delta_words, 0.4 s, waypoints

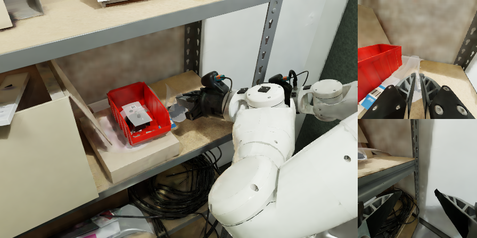R 217 647 802, -82 33 46, 49 2 87, 78. L 7 529 657, -72 34 60, 64 0 77, 8. Camera 599, 0 68 74, 100 0 0

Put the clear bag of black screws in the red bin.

L right 32 up 89 near 12 tipaway 1 ccw 1 close 8
